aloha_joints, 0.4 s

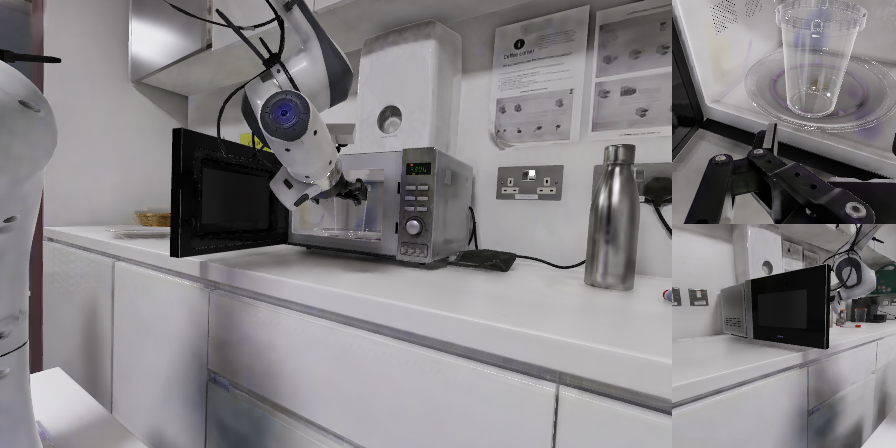R joints 4 -10 -10 -145 128 145 35, 587 4 136, 87 37 -31, 39 -92 0, 88. Camera -36 -454 120, 80 59 -4, 59 -80 4
[0.068, -0.183, -0.174, -2.524, 2.226, 2.532, 0.617, 1.00]

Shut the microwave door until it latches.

[0.059, -0.203, -0.167, -2.538, 2.223, 2.527, 0.618, 1.00]
